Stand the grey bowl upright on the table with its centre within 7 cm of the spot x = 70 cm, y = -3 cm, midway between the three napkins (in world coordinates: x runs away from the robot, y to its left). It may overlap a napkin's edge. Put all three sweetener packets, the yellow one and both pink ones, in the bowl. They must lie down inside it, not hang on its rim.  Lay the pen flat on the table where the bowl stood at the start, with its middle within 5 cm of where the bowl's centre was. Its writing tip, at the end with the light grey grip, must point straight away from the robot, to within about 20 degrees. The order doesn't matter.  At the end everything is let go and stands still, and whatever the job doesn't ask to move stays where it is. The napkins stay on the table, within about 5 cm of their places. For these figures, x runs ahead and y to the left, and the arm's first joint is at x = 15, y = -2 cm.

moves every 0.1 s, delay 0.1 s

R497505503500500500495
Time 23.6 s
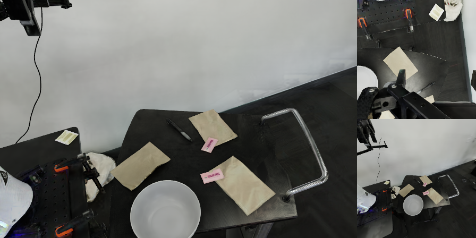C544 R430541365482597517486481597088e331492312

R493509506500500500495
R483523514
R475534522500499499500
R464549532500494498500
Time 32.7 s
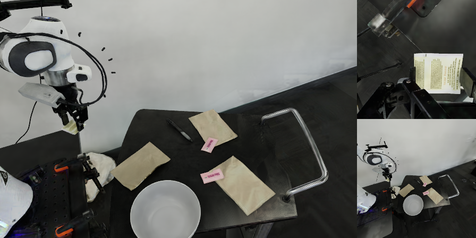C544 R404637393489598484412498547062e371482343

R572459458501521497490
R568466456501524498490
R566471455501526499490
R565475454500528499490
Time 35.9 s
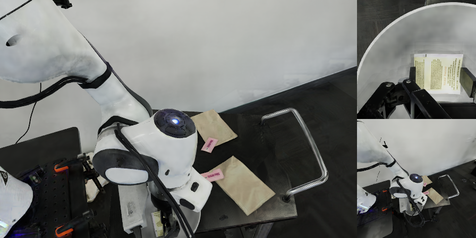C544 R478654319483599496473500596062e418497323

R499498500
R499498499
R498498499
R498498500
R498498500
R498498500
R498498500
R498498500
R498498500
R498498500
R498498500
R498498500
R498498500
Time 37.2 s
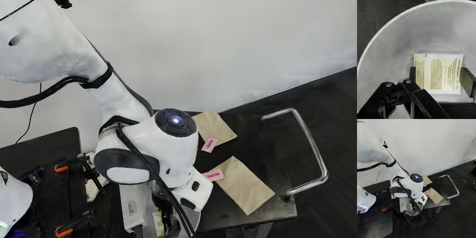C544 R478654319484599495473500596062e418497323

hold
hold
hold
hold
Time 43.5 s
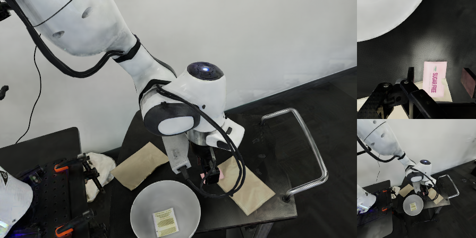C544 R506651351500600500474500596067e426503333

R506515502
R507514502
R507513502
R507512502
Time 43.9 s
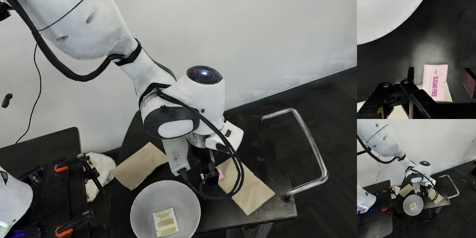C544 R506653351500600500474500596067e427504333

R508510502
R508509501
R508508501
R508508501
R507507502
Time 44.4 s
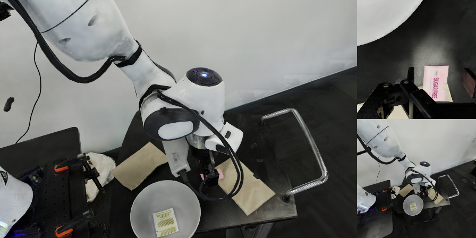C544 R506654351500600500474500596067e428505333

R506506502
R504504501
R502501500
hold
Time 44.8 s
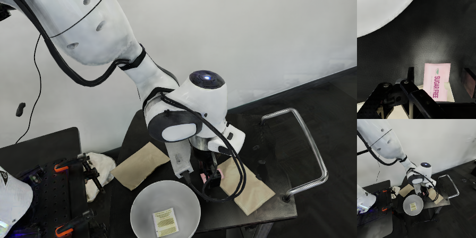C544 R508656351500600500474500596067e429506334

R499498499
R499498500
R498498500
R498498500
R498498500
R498498500
R498498500
R498498500
R498498500
R498498500
R498498500
R498498500
R498499500
R498499500
R498499500
hold
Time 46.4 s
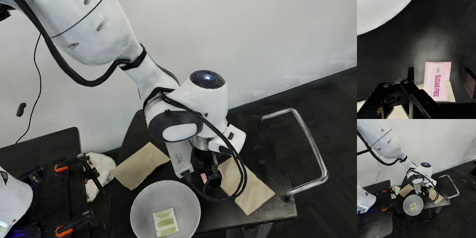C544 R508655351500600500474500596067e429506334

hold
hold
hold
hold
R500501500500500500460
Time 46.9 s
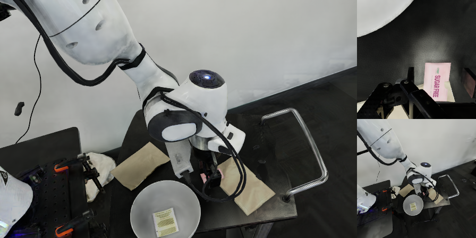C544 R508655351500600500474500596067e429506334

R500501500500500500460
R500501500500500500460
R500500500500500500460
R500500500500500500460
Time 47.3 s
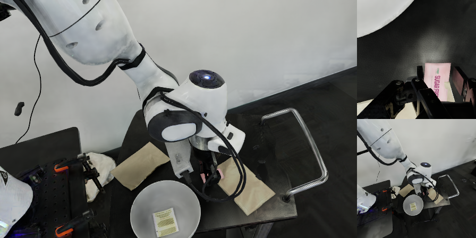C544 R508655351500600500474500596035e429506334

R500500500500500500465
R500500500500500500467
R500500500500500500467
R500500500500500500467
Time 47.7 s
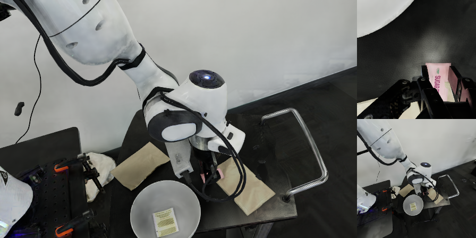C544 R508655351500600500474500596033e428506334

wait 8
R500494500
R500488500
R499469498
R496453497
R482440484
R469433473
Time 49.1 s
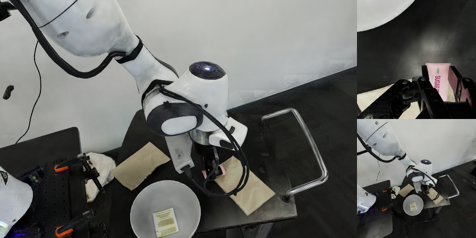C544 R509646350501600499474502596033e423501333

R452443457
R440455446502499502490
R432477440503499502490
R430494438503499502490
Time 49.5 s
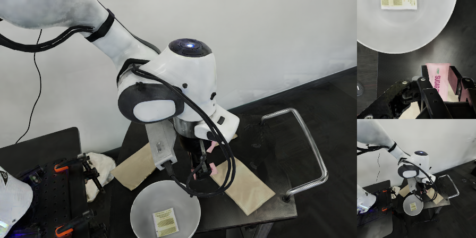C544 R499633339501600498475503597033e410492330

R436517444503499501490
R446533450502498499490
R465544467502498498490
R481549481502498498490
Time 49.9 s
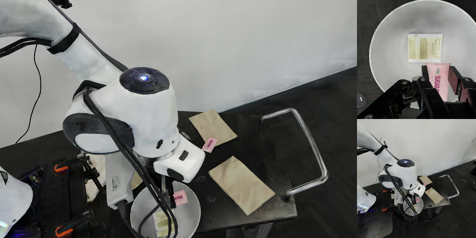C544 R477638320498600498475501597033e402488325

R496543492502498498490
R505537496
R509528496
R510520495
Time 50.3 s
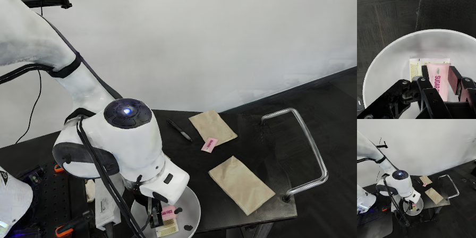C544 R473649320499600499475500597033e408490324

R512512494
R512508494
R512505494
R511505494
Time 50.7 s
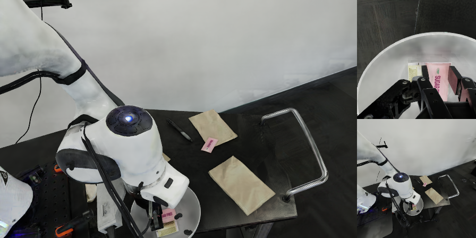C544 R473651320499600499475500597033e410492323

R511505494
R511505494
R509505495
R507504496
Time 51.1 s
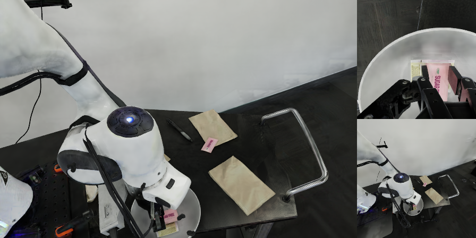C544 R475651319500600499474501596033e411492323

R504503498
hold
hold
R499499502
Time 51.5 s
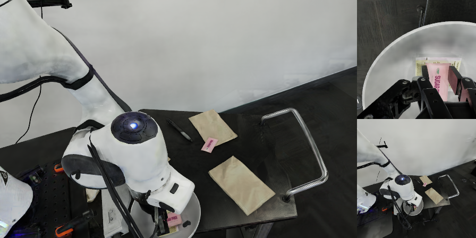C544 R477652318500600500473500596033e413493323

R499498502
R499498502
R498498502
R499498502
R499498502
R498498502
R498498501
R498498501
R498498500
R498498500
R498498500
R498498500
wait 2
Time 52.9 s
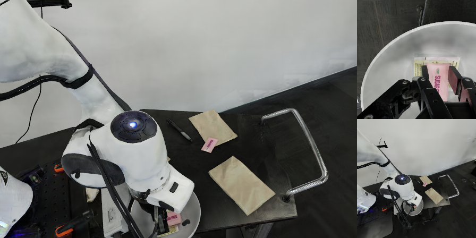C544 R476652318500600500473500596033e413493323

hold
hold
hold
hold
R501494500500501500534
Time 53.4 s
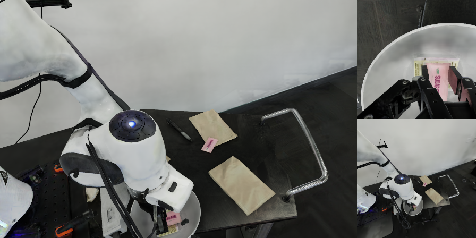C544 R476652318500600500473500596033e412493323

R501486500500501500534
R503468505500500500534
R504452511500500501526
R514446532500498502517
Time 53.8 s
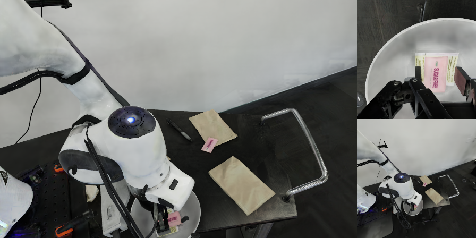C544 R478647319501600500473500596059e408490324

R524444550500496502508
R532456565500488501500
R537469571500480502500
R537484569499474502500
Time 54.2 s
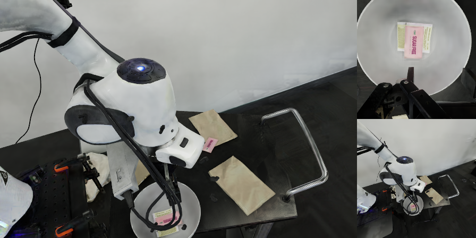C544 R484633332502600500466500594067e400486328

R538494564499469503500
R540503560499465503500
R542510557498462503500
R544517558498463503500
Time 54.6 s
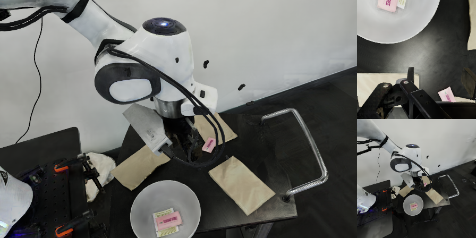C544 R495627355503600502437500577067e404488332

R546521560498464503500
R546530560498469503500
R546536559497474503500
R538541545497483503500
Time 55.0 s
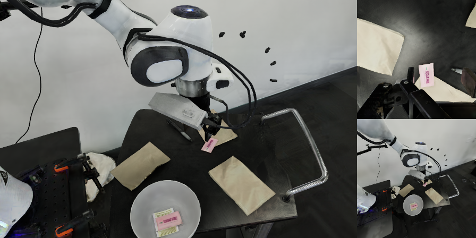C544 R504629371502600502418501557067e413494336

R531544532497489502500
R522538516497494502500
R517531505497496502500
R514521499497497501500
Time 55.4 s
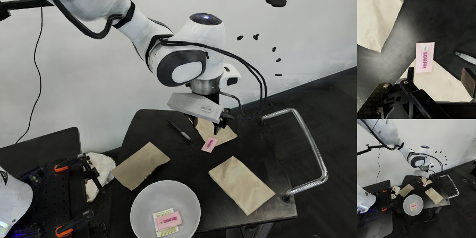C544 R510638382500600503412499548067e424502339

R512514497497498500500
R509510496497497500500
R508509496497497500500
R507509495497497500500
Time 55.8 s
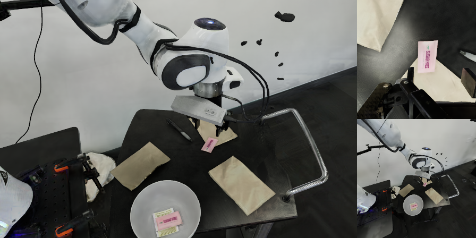C544 R511640383500600503412498548067e426504340

R507509495497497500500
R506509496497498500500
R504507498
R502504500
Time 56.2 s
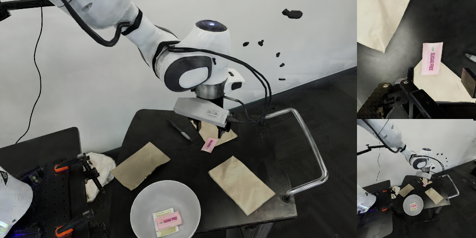C544 R513642382500600501411500546067e427505340

hold
hold
R499498499
R499498499
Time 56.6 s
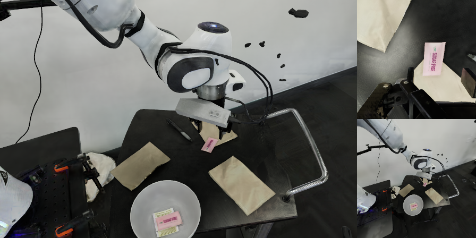C544 R513643382500600500411500546067e428506341

R498498499
R498498499
R498498499
R498498499
R498498499
R498498499
R498498499
R498498499
R498499499
R498499499
R498500499
R498500500
hold
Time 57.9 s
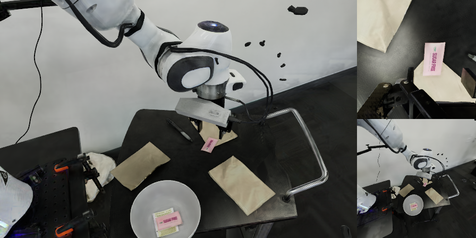C544 R513643382500600500411500546067e428506341

hold
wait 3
R499505498
R497509495
R496517494
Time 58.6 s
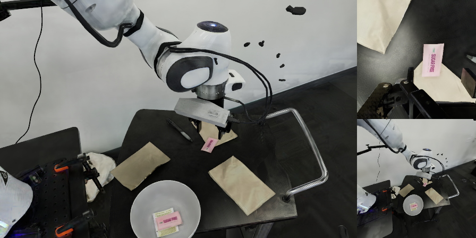C544 R512643381499600500411500546067e428506341

R497522494501501499500
R500524496
R502522499501501499500
R505522501
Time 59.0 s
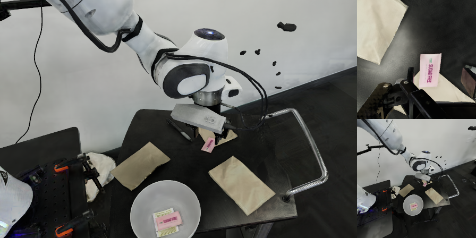C544 R510647379498600499412499547067e428506341

R507520503
R508519503
R509519504
R509518504
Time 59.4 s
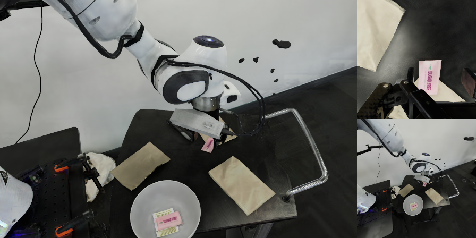C544 R509651379498600499412499547067e430508341

R509518504
R510516505
R510514505
R510512505
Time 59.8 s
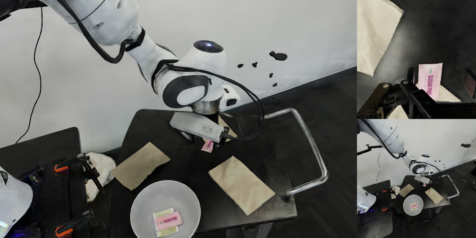C544 R508653378498600499412498547067e431509341

R511510505
R511509505
R511509505
R511509505
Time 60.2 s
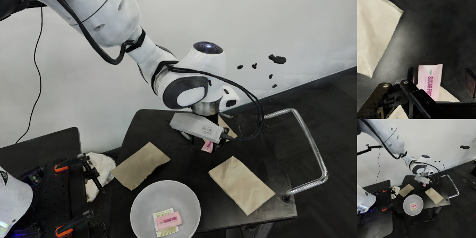C544 R509654378498600499412499547067e431510341

R509509505
R507507504
R504504502
R502501501
